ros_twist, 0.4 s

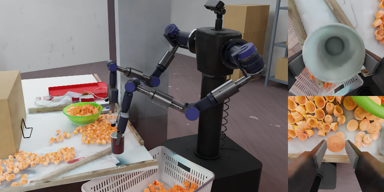R 573 -278 103, 6 1 -100, 1 -100 -1, 38. L 660 190 130, 23 -7 -97, -27 -96 1, 78. Camera 1027 1612 913, -32 -88 -34, -94 34 0

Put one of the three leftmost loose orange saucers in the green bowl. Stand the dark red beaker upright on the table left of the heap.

right_twist: {linear: {x: 0.191, y: -0.113, z: 0.058}, angular: {x: 0.01, y: -0.19, z: -0.01}}
right_gripper: {position: 0.035}
left_twist: {linear: {x: -0.175, y: -0.209, z: -0.007}, angular: {x: 0.00, y: 0.00, z: 0.00}}
left_gripper: {position: 0.075}
